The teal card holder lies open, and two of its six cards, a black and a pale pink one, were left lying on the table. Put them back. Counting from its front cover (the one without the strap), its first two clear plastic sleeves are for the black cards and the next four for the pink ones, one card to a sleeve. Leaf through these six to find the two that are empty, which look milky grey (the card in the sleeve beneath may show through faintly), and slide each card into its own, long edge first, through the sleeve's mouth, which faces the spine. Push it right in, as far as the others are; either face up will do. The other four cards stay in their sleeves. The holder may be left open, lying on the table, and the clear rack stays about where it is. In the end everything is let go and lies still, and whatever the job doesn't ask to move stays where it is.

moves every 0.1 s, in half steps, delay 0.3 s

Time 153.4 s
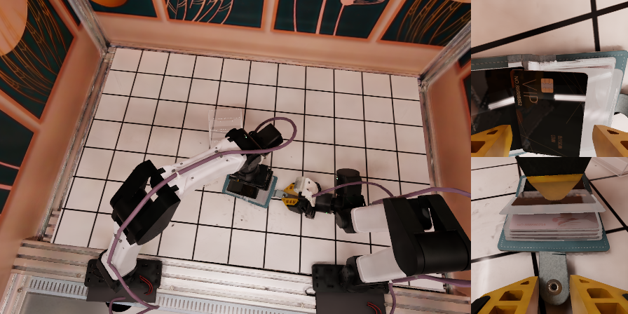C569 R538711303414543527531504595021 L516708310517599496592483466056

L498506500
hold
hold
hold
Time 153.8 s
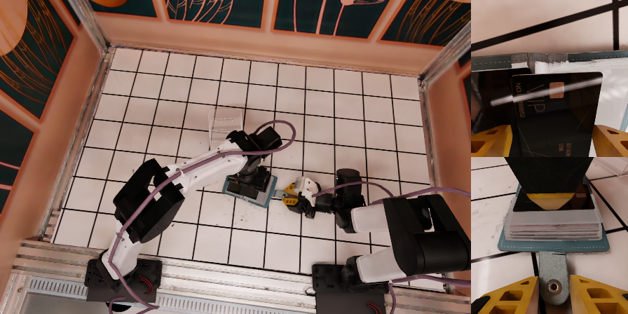C569 R538711303414543527531504595021 L515711310514599494593485466056

L504500498
L506500497
L508500497
L510500499
L510498499
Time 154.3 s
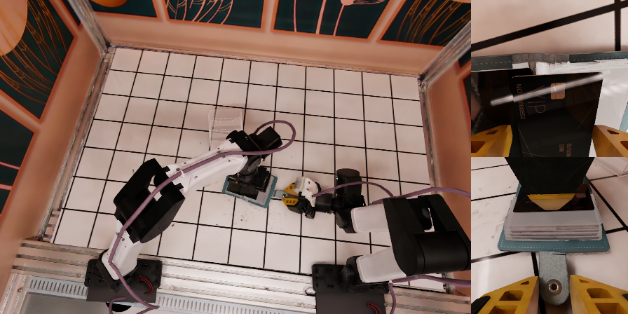C569 R538711303414543527531504595021 L515711310514599494593485467056

L514498499
L516498498
L520498498
L522496498
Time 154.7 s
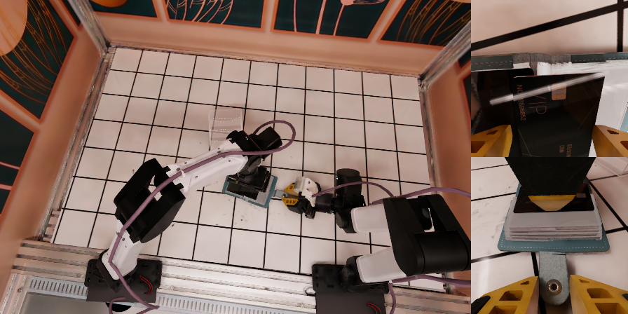C569 R538711303414543527531504595021 L515712310514599494594485468056

L524496495
L524496495
L522496496
L525496493
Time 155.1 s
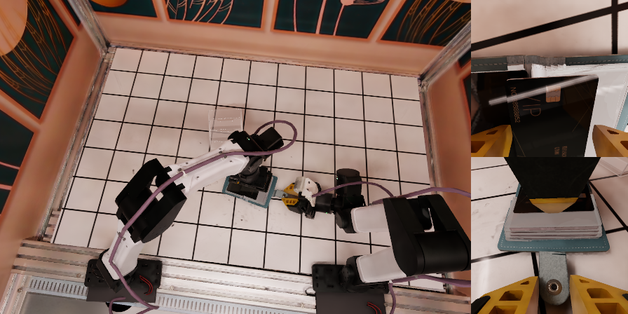C569 R538711303414543527531504595021 L516712309514599495594485468056

L527496493
L529496491
L531498491
L529498491
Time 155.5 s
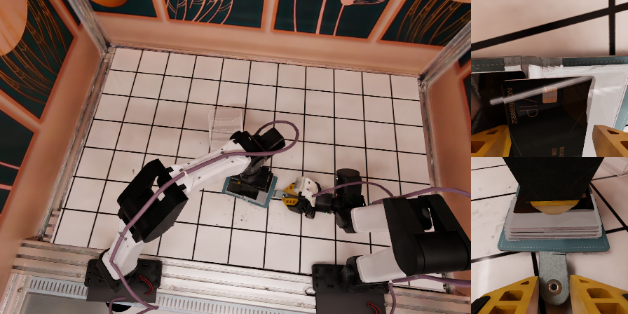C569 R538711303414543527531504595021 L517711309512599495594487468056

L529498491499504494500
L529498491499504494500
L531498491499504494500
L529498491499504494500
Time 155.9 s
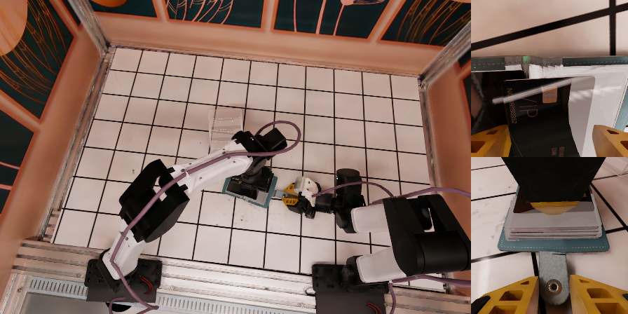C569 R538711303414543527531504595021 L517711309511599496594488469056

L529498491499504494500
L529498491499504494500
L529498491499504494500
L527498491497504492500
L525498491497504490500
L525498491497504488500
L523496492497504486500
L521496494497504486500
L519496494494504485500
L519496494496504484500
L519496494497504486500
L519494494499504488500
L519494494499504488500
L519494494499504488500
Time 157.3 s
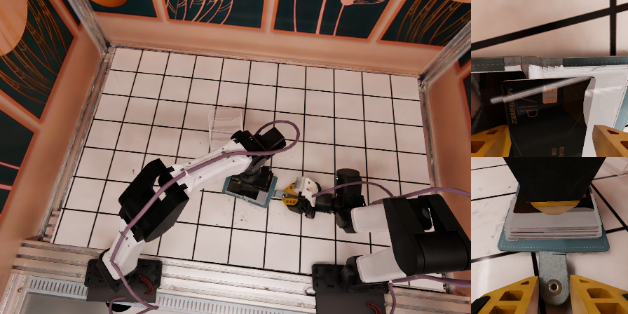C569 R538711303414543527531504595021 L517712309512599494594487469056

L519494494499504488500
L519494494499504488500
L519494494497504488500
L519494494499504488495
L519494494499504488495
L519494494499504488495
L519494494499504490495
L519494494499504490500
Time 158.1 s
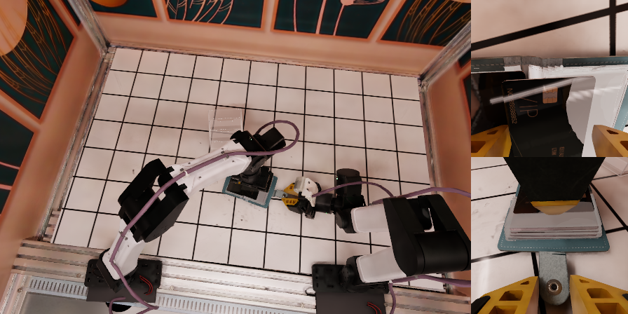C569 R538711303414544527531504595021 L517712309513599494594486469053

L517494494499504490500
L517496494499504490500
L517496494499504490500
L517496494499504490500
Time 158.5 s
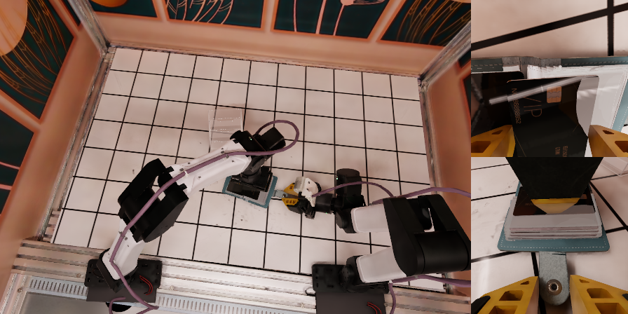C569 R538712303414544527531504595021 L517711309513599494594486469050

L517496494499504490500
L517494494499504490500
L517494494499504490500
L517496494499504490500
L517496494499504490500
L517496494499504490500
L517494494499504490500
L517496494499504490500
L514492495499504490507
L510490497499504490507
L508486497499504490500
L502482498497504492500
L498480496497504492500
L495476494497506492500
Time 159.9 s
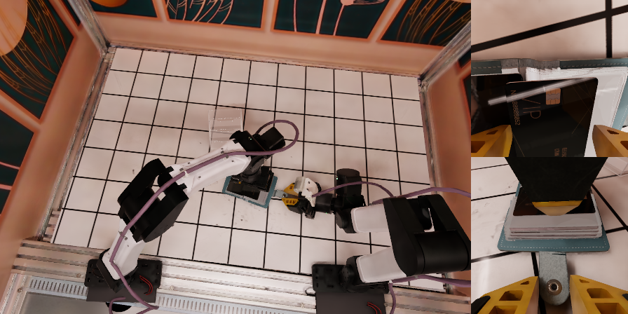C569 R538711303414544527531504595021 L517712310514599494594485469056

L494476497497506490500
L494476499499506490500
L492474499499506488500
L490474499499504488500
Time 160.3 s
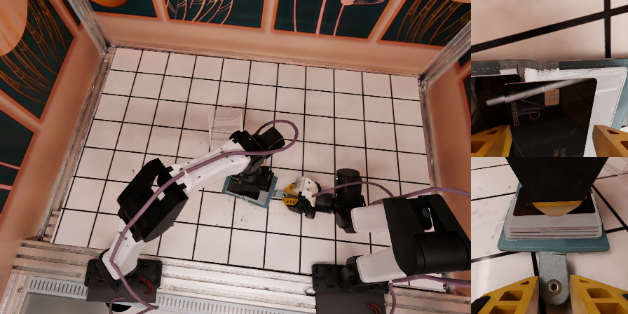C569 R538711303414544527531504595021 L517712310515599494594483469056

L492474499499504490500
L496474498499504492500
L500474498499506492500
L500474498499506492500
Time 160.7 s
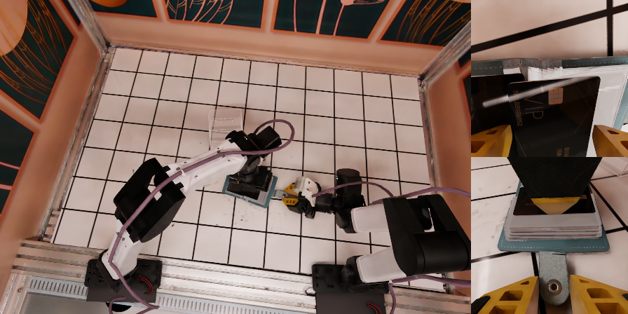C569 R538711303414543527531504595021 L516712310518598493593481469056

L500474498499504492500
L500474498499504494500
L502476500501502494500
L504480498
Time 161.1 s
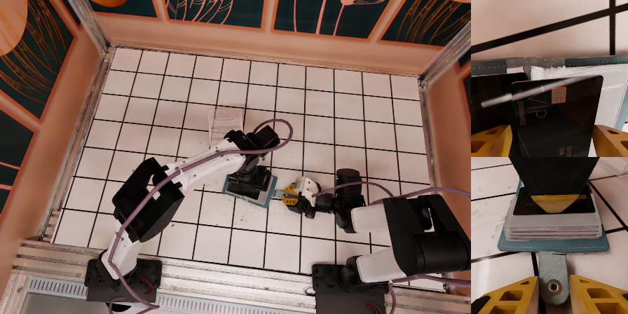C569 R538711303414543527531504595021 L516712310518598492593480468056

L502488498
hold
L498504498
L498504498
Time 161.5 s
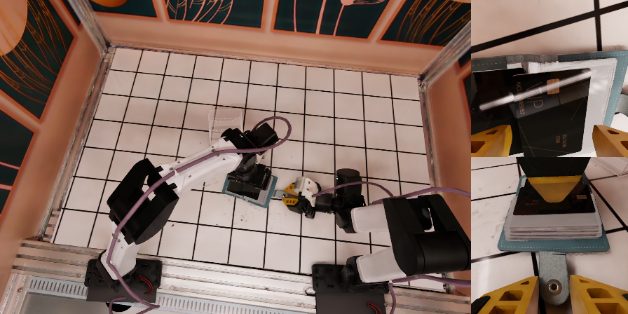C569 R538711303414543527531504595021 L516708310521597493592477467056

L498504498
L498504498
L498504498
L498504498
L498504498
L498504498
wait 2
L498506500
L500508500
L500512500498502502500
L500514500
L500518500
L500520502
L500520502
L500520502
L500520502
L500520502
L500518502
L502514502
L502506504
L504500504
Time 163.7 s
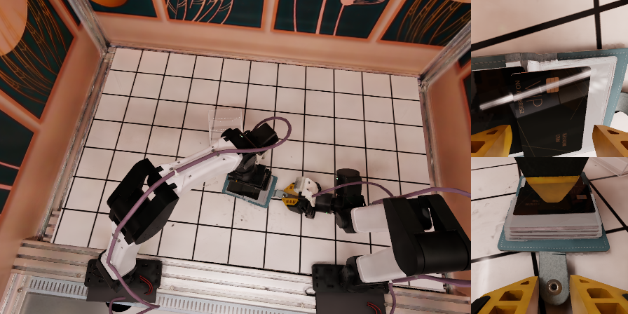C569 R538711303414543527531504595021 L516709310521597492592478467056

L504500504
L504500504
L502500504
L502500502
L506500501
L510500503
L514498503
L518496502
L520492502
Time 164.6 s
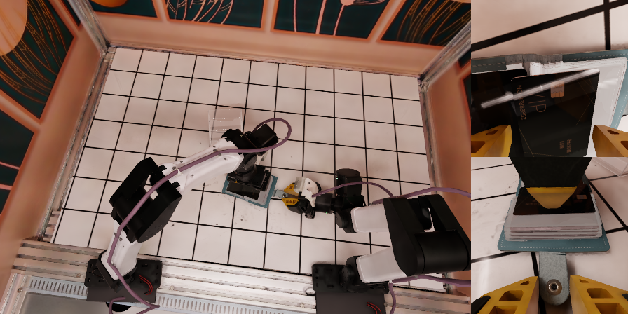C569 R538711303414543527531504595021 L516711309520598491592478467056

L522492500
L522492498
L524492497
L526492497
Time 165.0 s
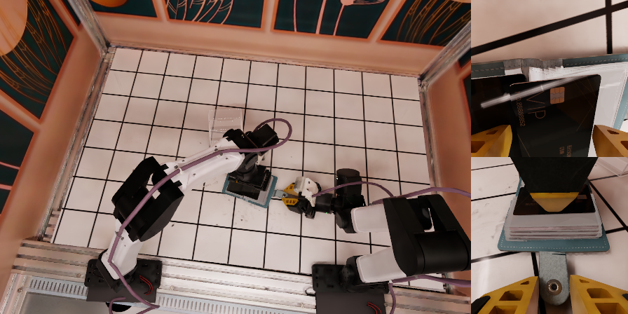C569 R538711303414543527531504595021 L516712310520598491592479467056

L528492495
L527492493
L527492491
L525492491
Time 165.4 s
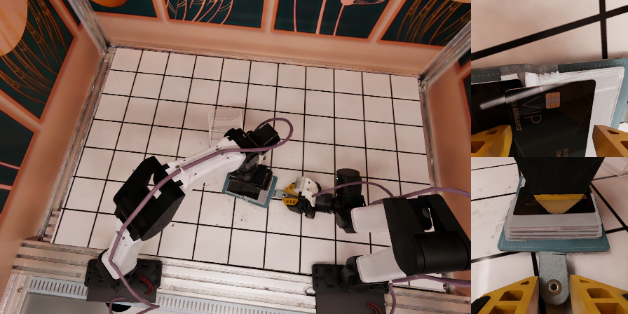C569 R538711303414543527531504595021 L518712310520598492592478466056

L523492492
L523492490
L523492490
L523492490
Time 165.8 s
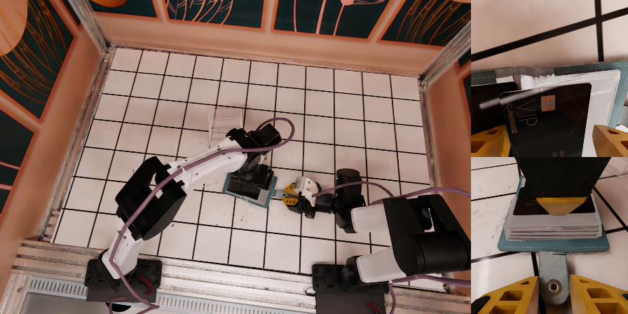C569 R538711303414543527531504595021 L518712310520598492592479467056

L523492490
L521492490
L515492492
L508492499
L504494502
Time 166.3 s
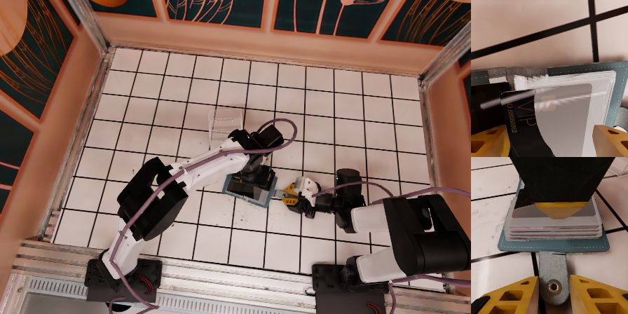C569 R538711303414543527531504595021 L519712310519598492592479467056

L502494502
L502494502
L500494502
L500496502
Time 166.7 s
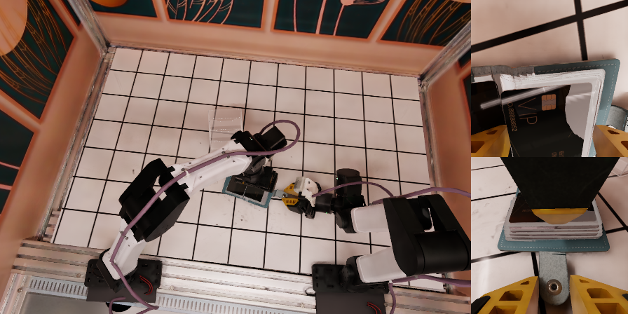C569 R538711303414543527531504595021 L521711309519598492592479467056

L500496502
L500496502
L500496502
L498496502
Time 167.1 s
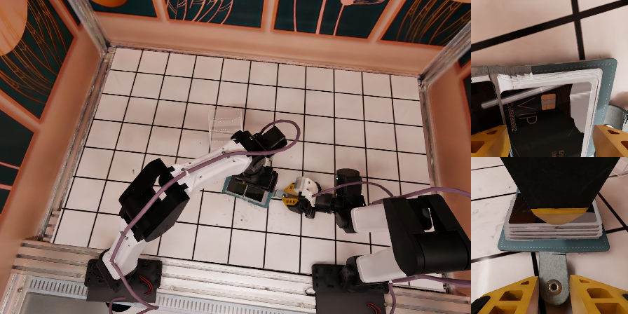C569 R538711303414543527531504595021 L521711309520598492592478467056

L498498502
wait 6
L500498500
hold
L502498500
L504498500
L504498500
L504498502
L504498502
L504498502
L504498502
L504498502
L504498502
hold
hold
hold
hold
hold
L502500498
L502500498500498500500
hold
hold
hold
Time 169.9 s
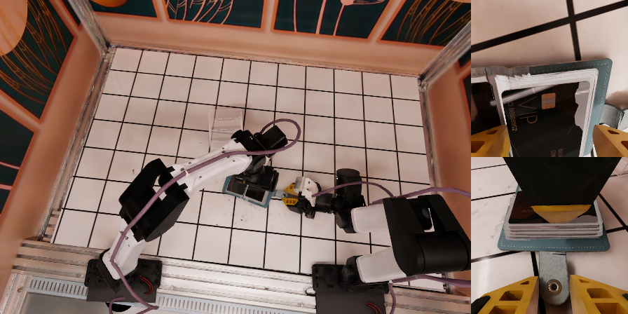C569 R538711303414544527531504595021 L521710309521598492592478467056

hold
hold
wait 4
L498500498
L494498499
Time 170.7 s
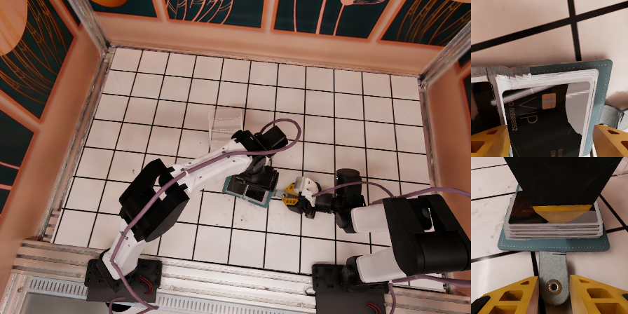C569 R538711303414544527531504595021 L521711309520598492592478468056

L490498501
L486498501
L486496497
L485496496
L485496496
L485492494
L487492493
L489490493
L491490495
L493488495
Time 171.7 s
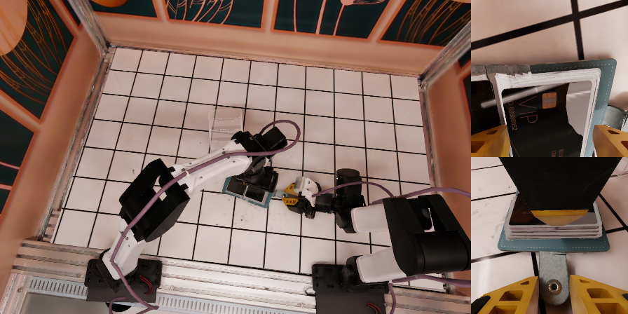C569 R538711303414543527531504595021 L521711309520598492592478468056

L495488492
L497490492
L497488492
L497488492
L497488492
L497488492
L497488492
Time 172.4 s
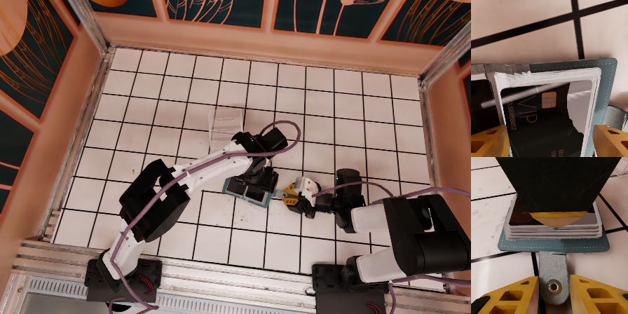C569 R538711303414543527531504595021 L521712308520598492592479468056

L497488492
L497490494
L497492494
L498496496
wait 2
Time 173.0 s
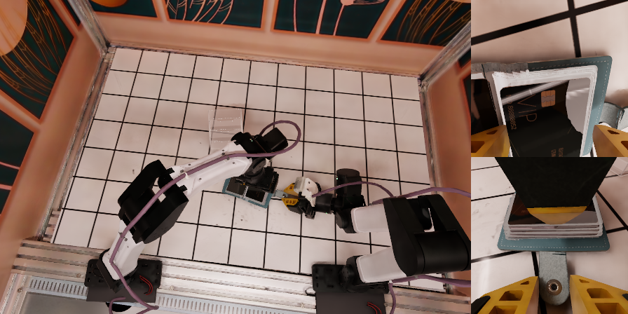C569 R538711303414543527531504595021 L521710308521598493592478468056

hold
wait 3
R500500502500500500490 L500502500500500500512
L500502500500500500512
L498502502502498502506
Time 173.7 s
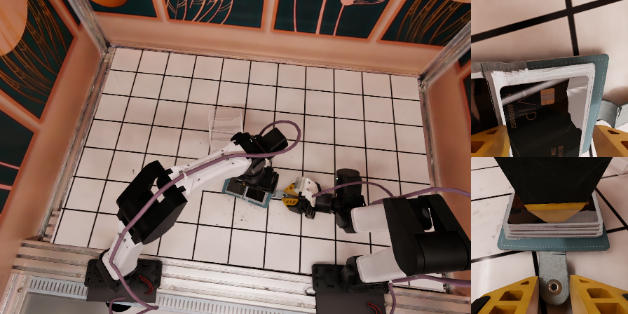C569 R538711302414543526531504595021 L521710308521598493592478468056

L497502508
L495502509
L495502509
R500500500500500500521 L495480509
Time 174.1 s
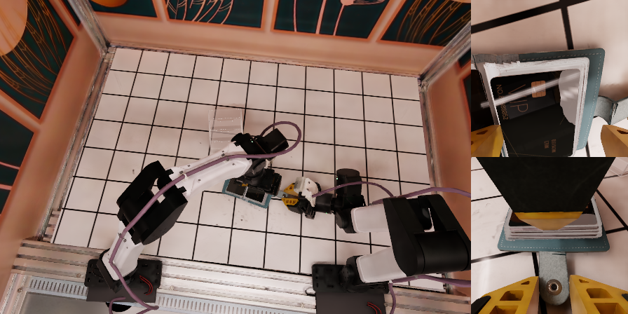C569 R538711303414543526531504595020 L522710307522597491592477468068

R500500500500500500521 L495458509
R500500500500500500513 L483438512
L474422517
L454420523
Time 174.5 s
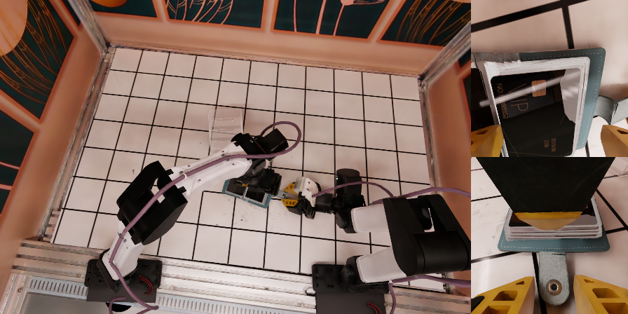C569 R538711303414543526531504595033 L522710307521597491592477468068

L440426526
R518490496 L425434532
R533482490 L423438532499502506500
R529480489 L444454520498506504500
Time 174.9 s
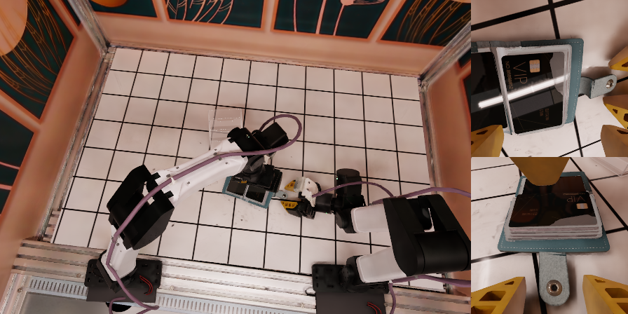C569 R538711303414543526531504595040 L520699307523597493592476468068

R524468481499494494500 L465470510498506504500
R521464472495490490500 L482484502498508504500
R525460473493492489500 L490490503498506502500
R523470469489494487500 L492490505
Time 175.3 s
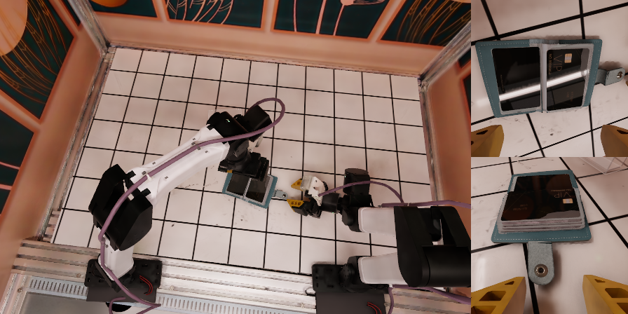C569 R543709303416545529534503594040 L511691311522597494593477470068

R516484462483494488500 L493490507
R514490462485496488500 L493492507
R515490472487498487500 L494498505
R516490478491498489500 L496502502
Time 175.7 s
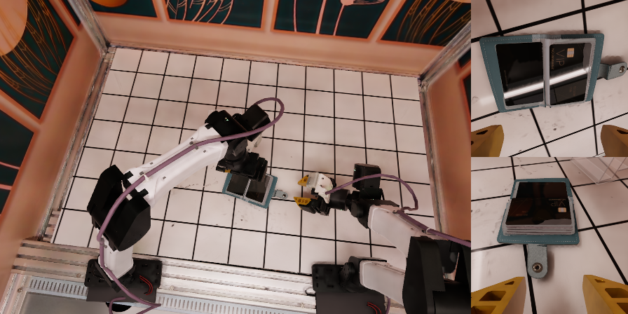C569 R546702303417548529532499595040 L510690311522597493592477468068

R514488482493498489500 L498504500
R514488484493498489500
R512486485495498490500
R511490487495500492500
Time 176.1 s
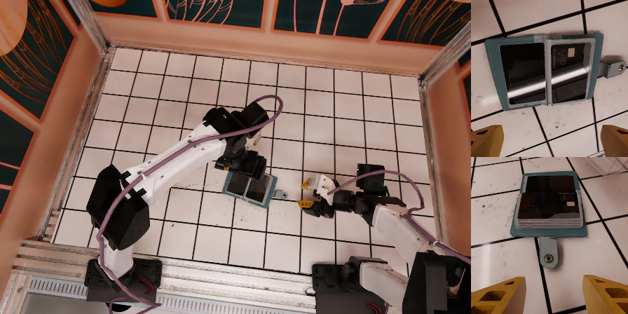C569 R548701300419554525531502595040 L509689312522597493592477467068

R507494487495500494500
R505496489
R503496494
R504494496
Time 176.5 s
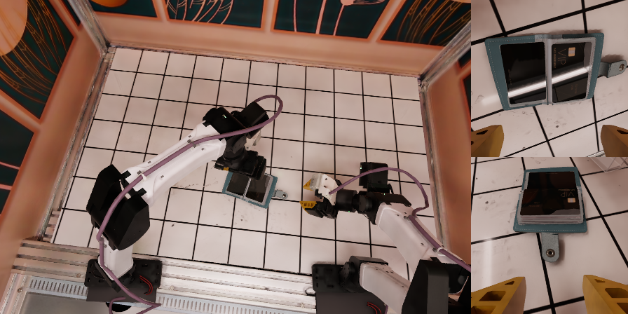C569 R550699300421557524531503595040 L509689312522597493592477467068

R504494498
R504494498
R502496498
hold
